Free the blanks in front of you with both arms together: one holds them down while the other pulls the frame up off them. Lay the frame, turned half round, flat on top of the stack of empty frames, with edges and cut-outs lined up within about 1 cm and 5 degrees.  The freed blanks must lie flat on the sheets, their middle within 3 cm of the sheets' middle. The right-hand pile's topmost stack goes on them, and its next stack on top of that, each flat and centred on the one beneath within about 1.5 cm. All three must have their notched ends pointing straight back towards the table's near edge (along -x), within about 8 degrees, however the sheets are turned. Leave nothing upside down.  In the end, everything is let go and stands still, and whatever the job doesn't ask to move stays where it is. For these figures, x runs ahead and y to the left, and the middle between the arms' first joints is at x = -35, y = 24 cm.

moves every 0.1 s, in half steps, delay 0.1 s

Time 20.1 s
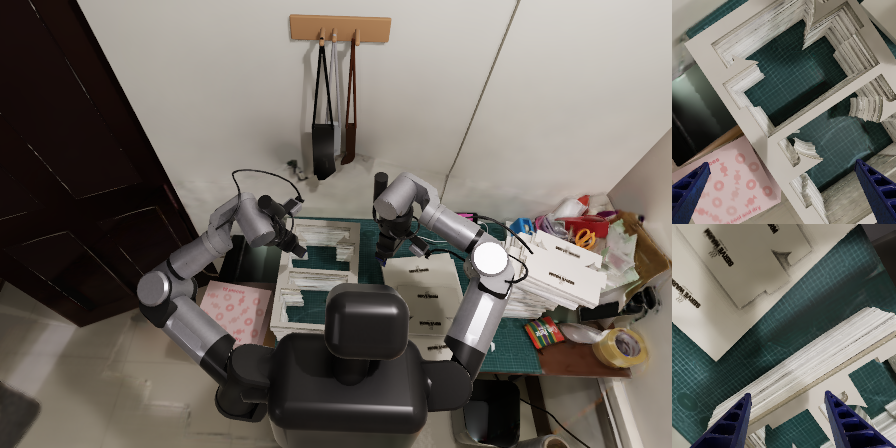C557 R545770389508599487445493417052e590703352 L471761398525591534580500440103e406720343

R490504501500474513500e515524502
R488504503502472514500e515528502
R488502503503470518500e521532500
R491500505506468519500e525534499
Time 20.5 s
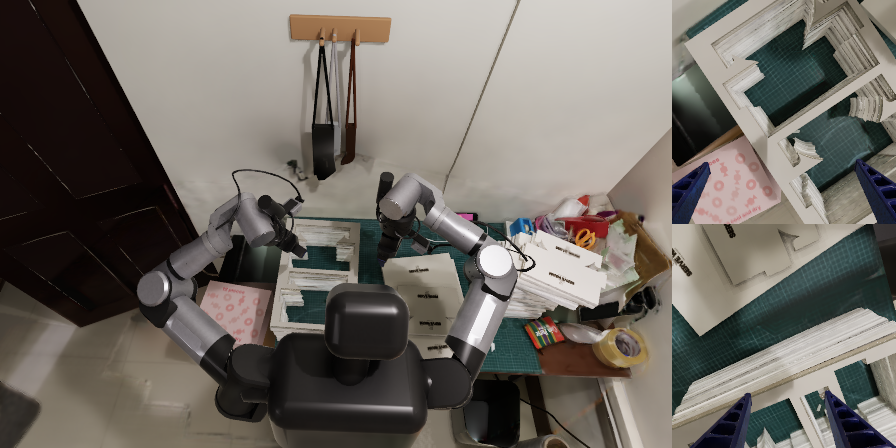C557 R543770389501599489462490408052e593707352 L471761398525591534580500440103e406720343

R494500508508468519500e524536497
R497498511508466521500e526538497
R502496514511464522500e527540494
R509492516514466521500e530542489
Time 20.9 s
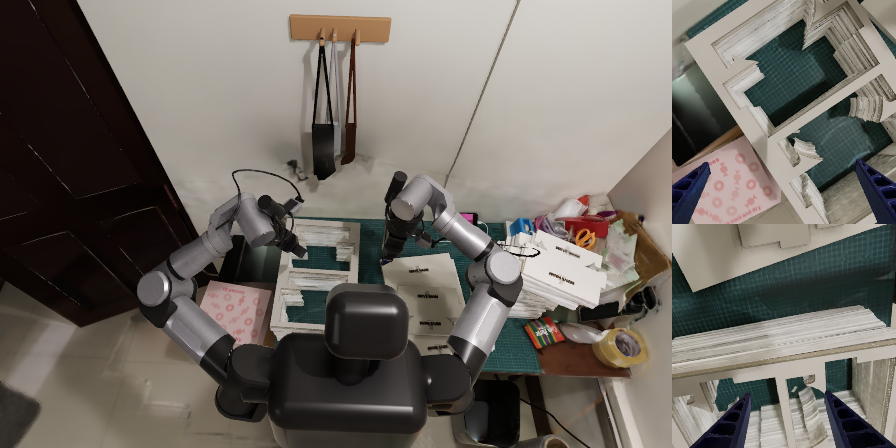C557 R542770392488599495491494401052e599716351 L471761398525591534580500440103e406720343

R514492519518468520500e531544487
R521490523520468519500e533544484
R533488526524468518500e534544480
R541488527527472515500e536544475
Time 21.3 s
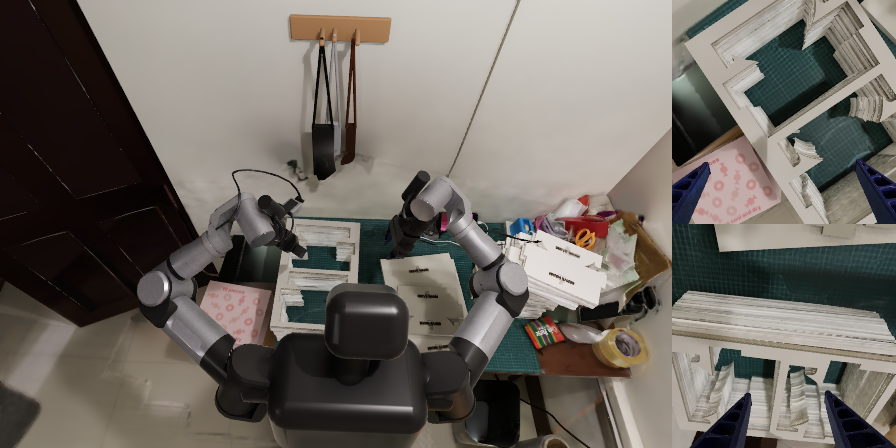C557 R546767397474597505515510402052e605724348 L471761398525591534580500440103e406720343

R552488527529474512500e537544470
R560486528530474510500e535542469
R573486529531478507500e535540465
R585488525534482503500e536538460
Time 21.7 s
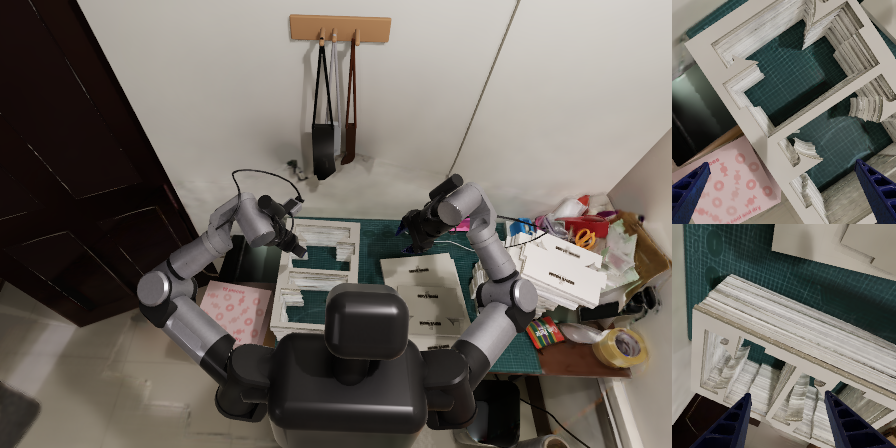C557 R556765403466592519531530410052e612732343 L471761398525591534580500440103e406720343

R596488522535484498500e535538456
R603486518536486494500e533534455
R612486513534488488500e532530453
R618486505533490484500e532526451
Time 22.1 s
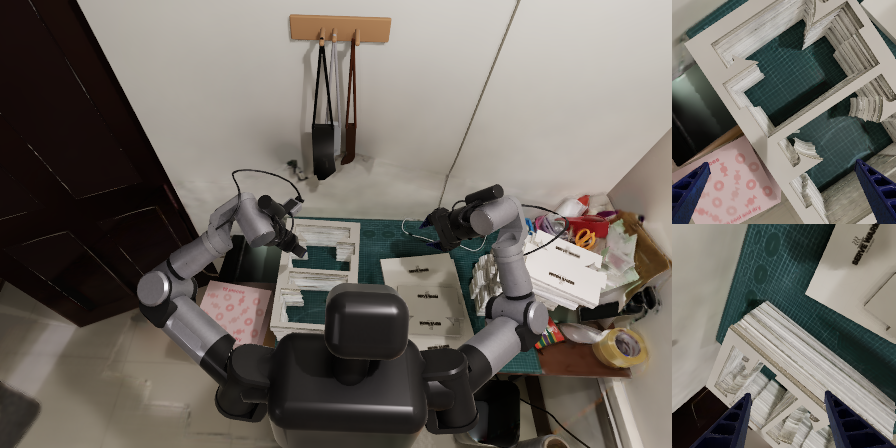C557 R579762408466585540545552427052e619739333 L471761398525591534580500440103e406720343

R625486499532492480500e530524447
R630486489529494477500e528520446
R634484481528496473500e525518445
R634482473525496470500e524514445
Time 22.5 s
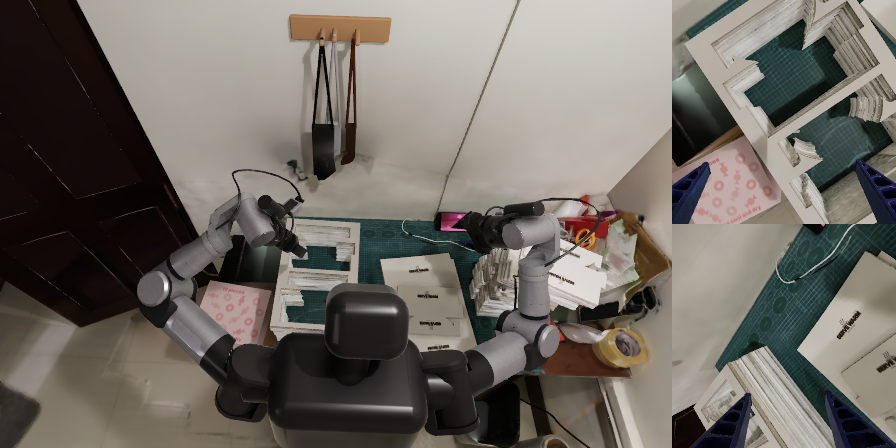C557 R605758406477579557558558443052e625744322 L471761398525591534580500440103e406720343

R632480466521498467500e522510446
R629476458519500465500e520506446
R625474451515500464500e518504447
R620472446512500463500e514500450
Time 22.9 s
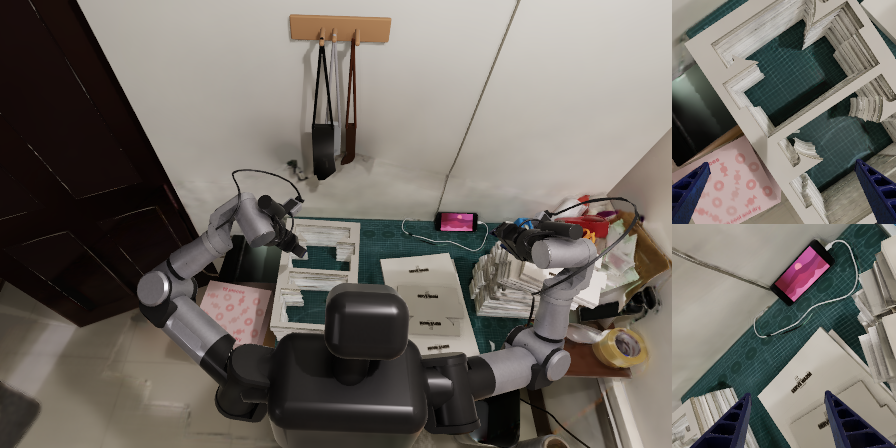C557 R631753399495574567573548452052e629745312 L471761398525591534580500440103e406720343

R612470442508500464500e513498452
R603470440506500465500e512496455
R595468441504502465500e510496455
R586466439503502466500e508494458
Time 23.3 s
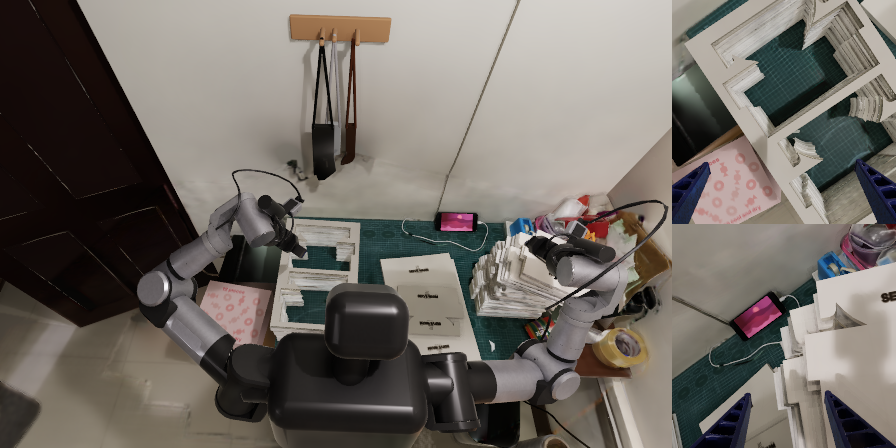C557 R653747387514569571584530455052e631745302 L471761398525591534580500440103e406720343

R576466440501502466500e506494463
R567468443500502471500e505494467
R558470450499502475500e504492472
R549472454498502478500e503492476
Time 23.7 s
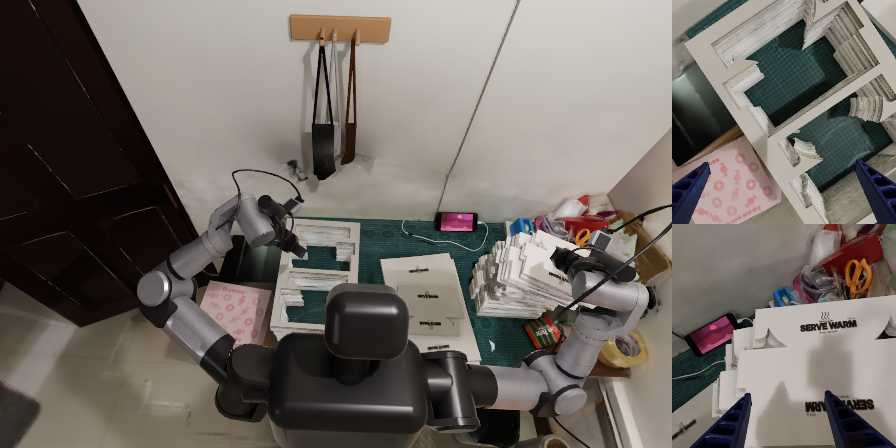C557 R667740376528564571588512454052e632744296 L471761398525591534580500440103e406720343

R540478459496502480500e503492480
R530482468497502484500e502494485
R522486477497502490500e501496489
R513492486498500494500e502496493
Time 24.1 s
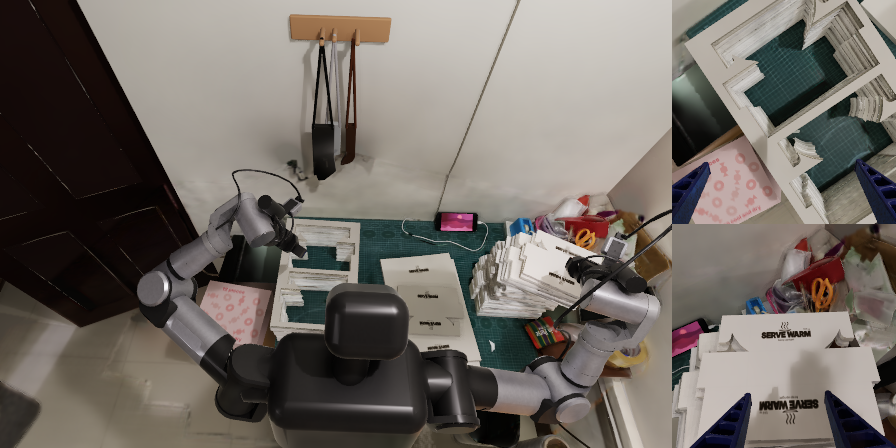C557 R672737371535562570588502453052e633743293 L471761398525591534580500440103e406720343

R508498491e501500496
R503500495
hold
hold
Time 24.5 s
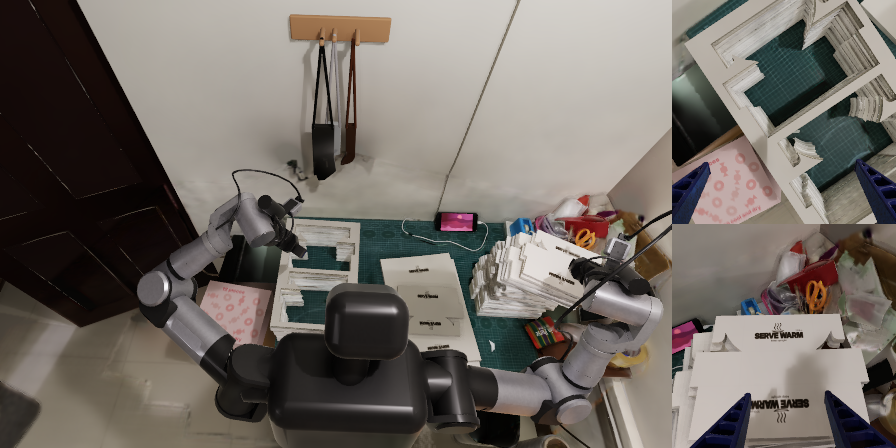C557 R674736369536562570589500454052e633742292 L471761398525591534580500440103e406720343

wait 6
R506508513
R512516526
R522534554496500501515e505480494
R533548576497500503515e507470502
R539562582495502504521
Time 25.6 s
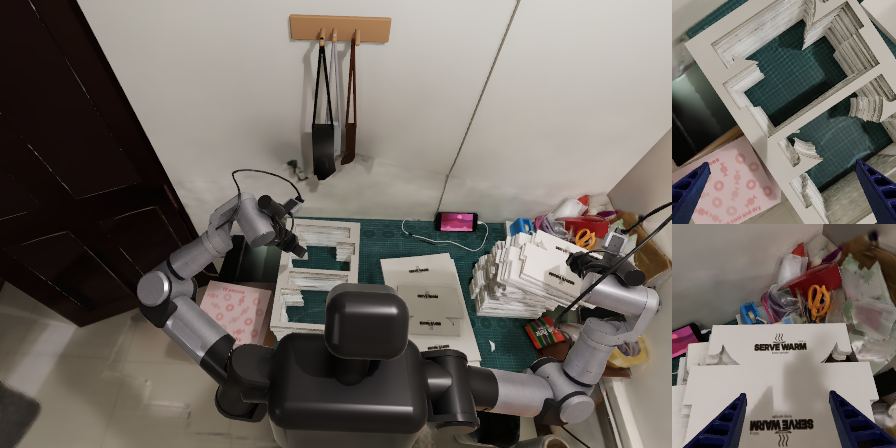C557 R678741380536562569589500454065e633740294 L471761398525591534580500440103e406720343

R538564587495500504514
R539558591494500502520
R539558591495500504513
R539560589495500504520
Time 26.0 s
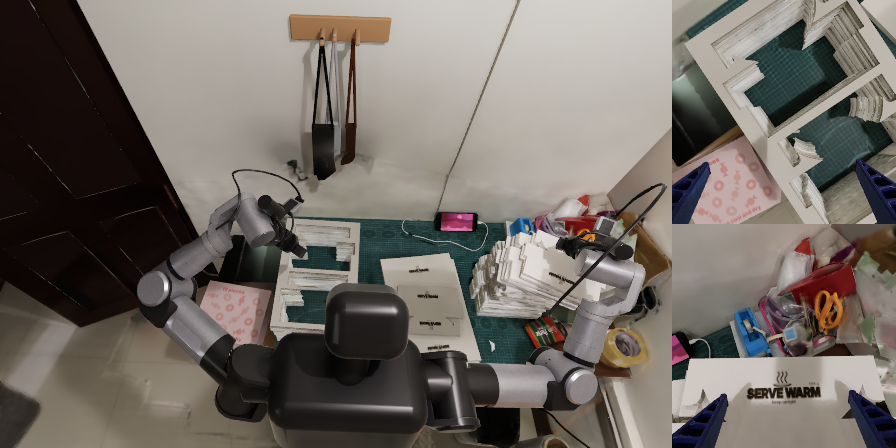C557 R686754398535565567589500454090e633735303 L471761398525591534580500440103e406720343

R539562584497502503514
R523554551499502502508
R506548519
R503532503
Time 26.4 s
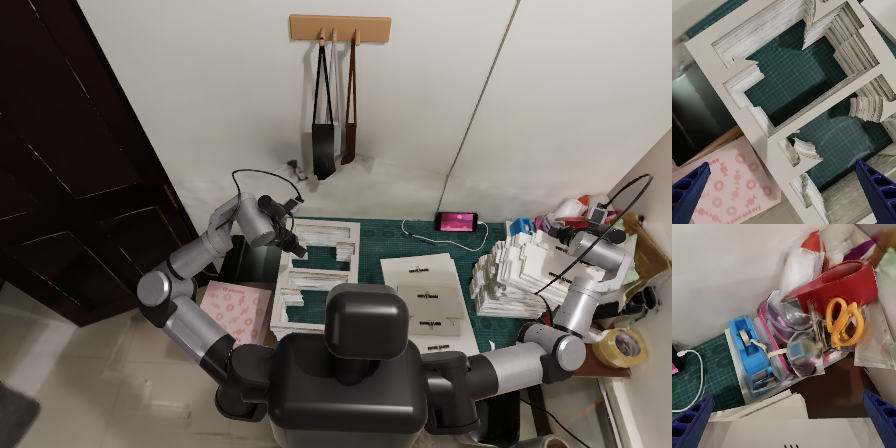C557 R691764409534567566589500454103e631733314 L471761398525591534580500440103e406720343

R502526499
R497510488
R489502478
R481498464
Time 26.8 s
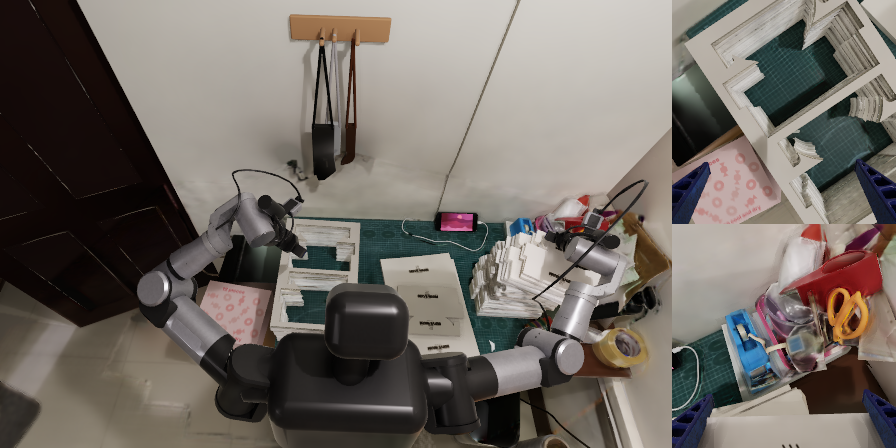C557 R690768407534566566589501454103e631737310 L471761398525591534580500440103e406720343

R475502451
R474504447
R475504449
R480506462
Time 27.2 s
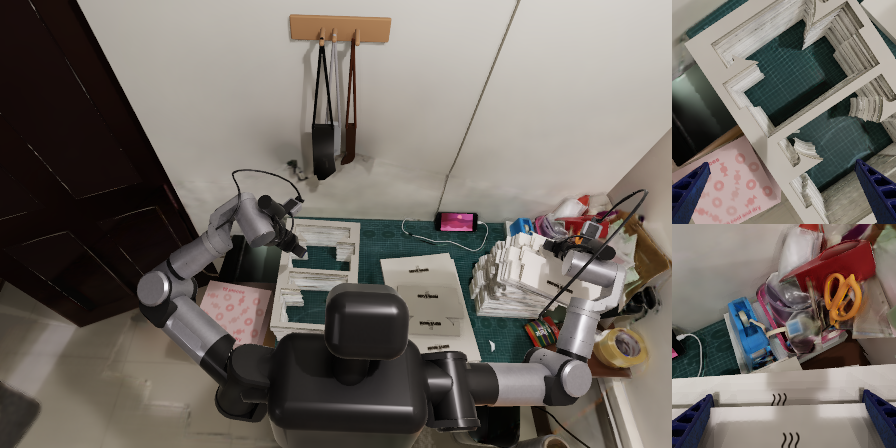C557 R685768398534566567589500454103e633739300 L471761398525591534580500440103e406720343

R488506472
R494492487
R499480498
R496454495504502505500
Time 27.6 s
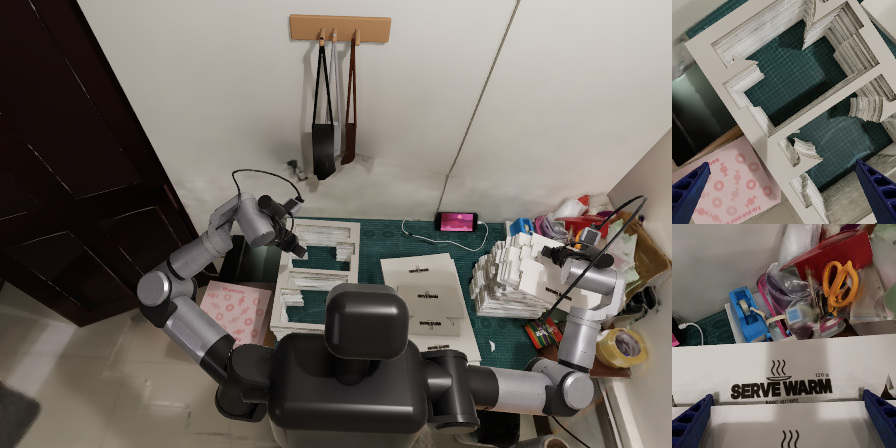C557 R683766395534567566589500454103e633740295 L471761398525591534580500440103e406720343

R492436486510504512500
R479446456522508525490
R463468432530512537490
R459480416531514543486
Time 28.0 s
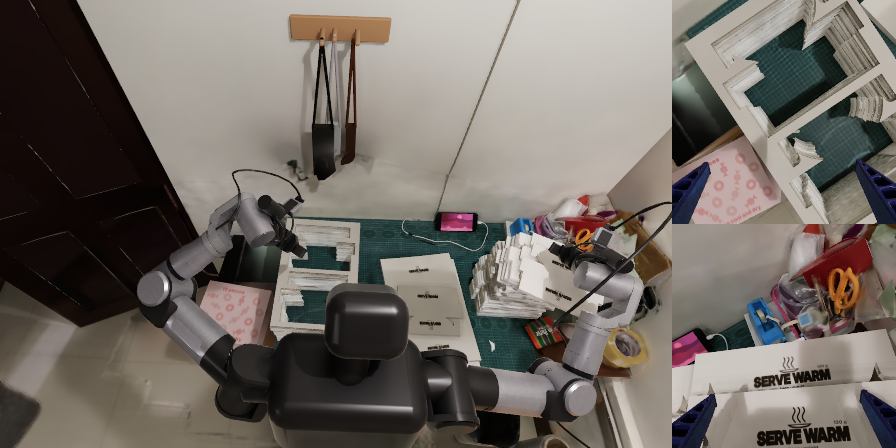C557 R678758386526563573584522451094e632743291 L471761398525591534580500440103e406720343

R457472419533512542491
R459476418533512542487
R461476418533514540491
R465480423533514540488
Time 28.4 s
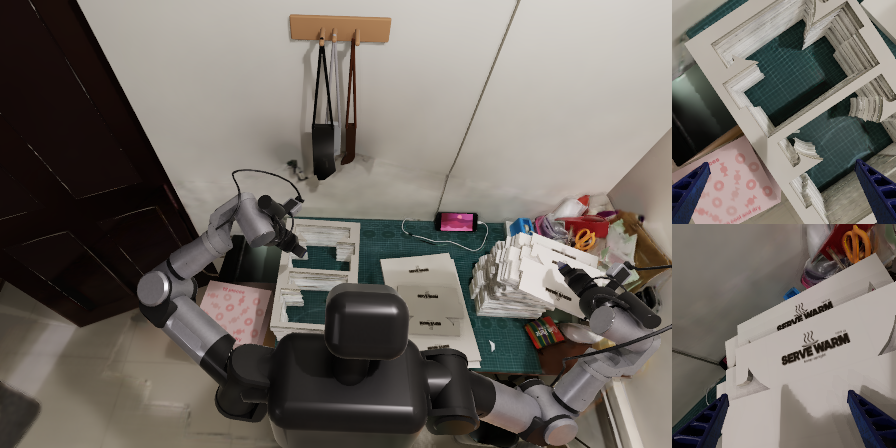C557 R669753370515551585567558453078e626757280 L471761398525591534580500440103e406720343

R470486427533514540491
R478496433521520544487
R484502438510524547491
R489508447503522547487e480500447
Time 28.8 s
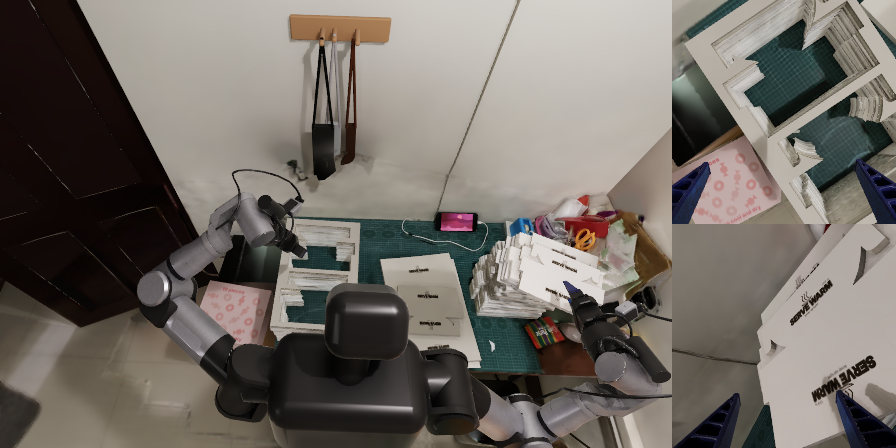C557 R664752356512542590537583457063e619766273 L471761398525591534580500440103e406720343

R496516451503522547491e481496443
R502518456502522543489
R499514463503520539493
R499508475502512527494
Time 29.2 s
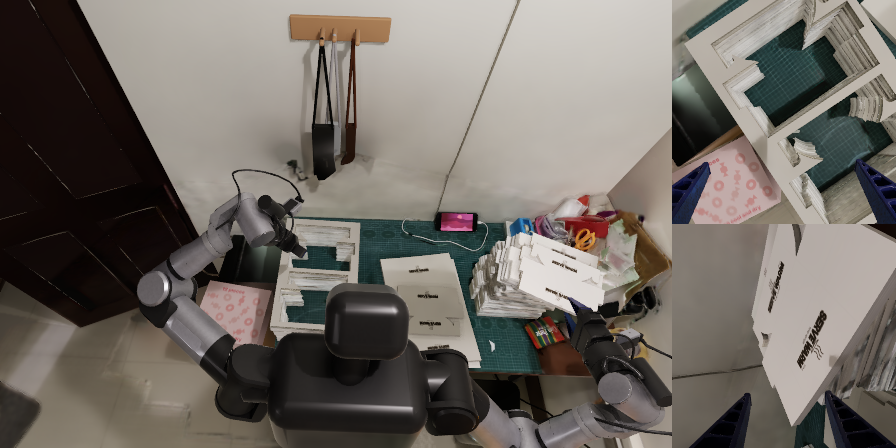C557 R663755347512544589502590456049e615766265 L471761398525591534580500440103e406720343

R499506484503506516500e492492471
R500502494502504508500e493492477
R501506498
hold
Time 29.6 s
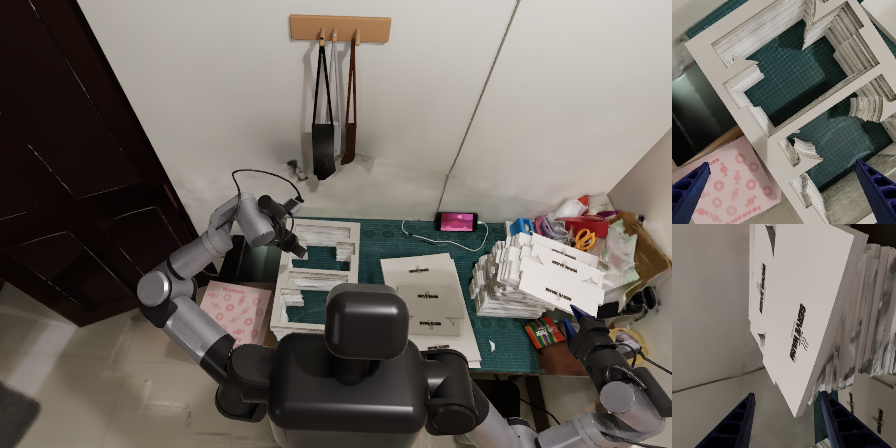C557 R663756345512544589494590457047e614766262 L471761398525591534580500440103e406720343

hold
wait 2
R501506502506500500500
R501514504514500498500
R500530508530500497500
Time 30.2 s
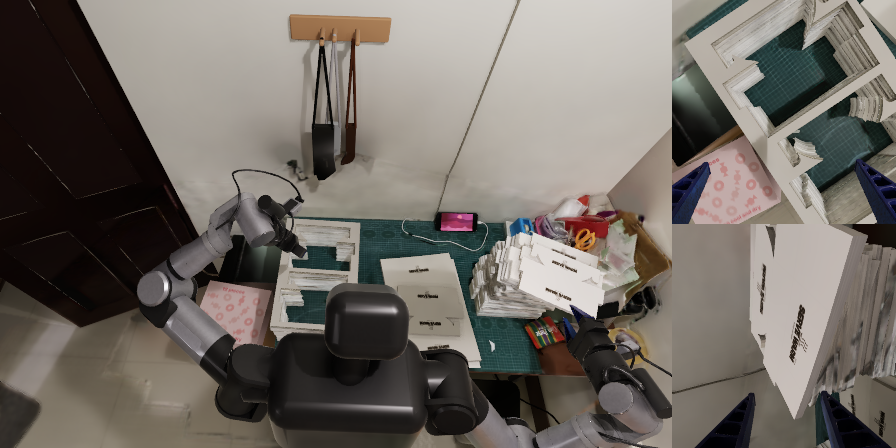C557 R663757345513540591495592461047e610770264 L471761398525591534580500440103e406720343

R501538512543498496500
R502546514547500497500
R503542516547500497500
R505530530534500501495
